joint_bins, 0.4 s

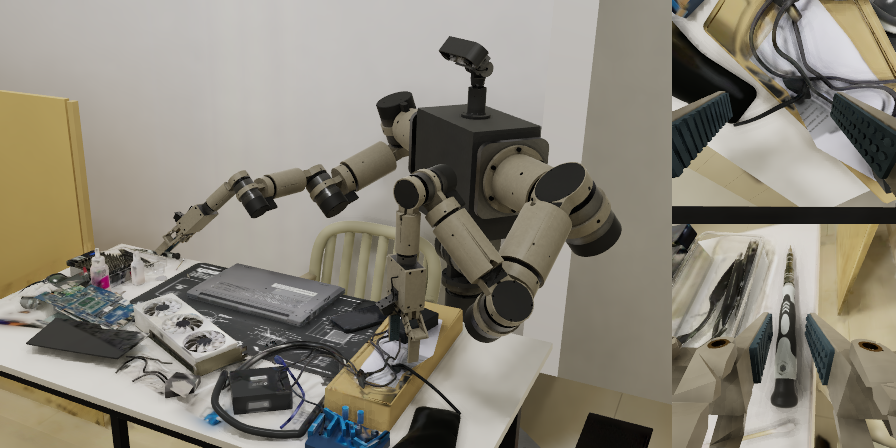R joints 161 -99 44 28 -2 -69 -97, 703 -438 22, 63 -37 -69, -66 -72 -22, 27. L joints -141 -64 125 -114 -66 131 -61, 386 446 108, 0 -2 -100, -1 -100 2, 76. Camera 948 1613 831, -32 -88 -34, -94 34 0

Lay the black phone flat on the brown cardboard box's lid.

130 131 130 143 128 116 122 95 128 128 128 128 128 128 128 255
